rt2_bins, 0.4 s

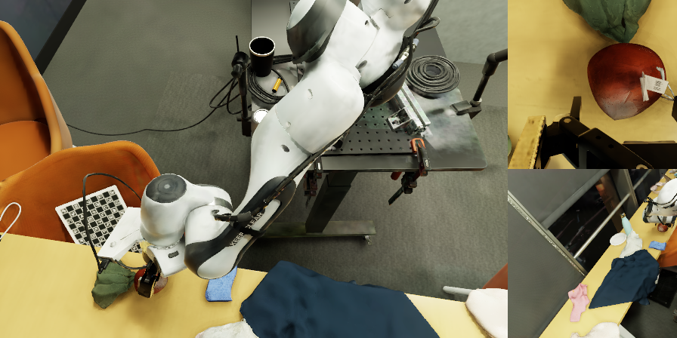R 591 -511 56, 31 -26 -92, -92 16 -35, 88. Camera 717 -258 899, -46 -2 -89, -3 100 -1

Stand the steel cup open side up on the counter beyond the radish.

0 109 153 150 121 159 112 1
